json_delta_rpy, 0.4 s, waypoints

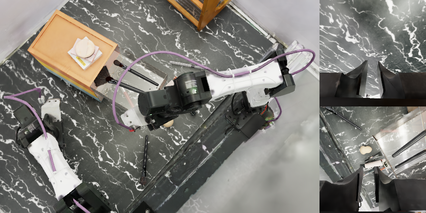R 187 -19 233, 23 37 -90, 95 -29 12, 23. L 368 271 90, 12 -10 -99, -65 -76 0, 20. Camera 46 119 1264, 14 -15 -98, -71 -70 0

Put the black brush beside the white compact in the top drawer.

{"right": {"position": {"x": -43.6, "y": 65.9, "z": -76.7}, "rotation": {"roll": 3.8, "pitch": 4.3, "yaw": 35.7}, "grip": 0.25}, "left": {"rotation": {"roll": 0.1, "pitch": -0.1, "yaw": 0.0}, "grip": 0.21}}
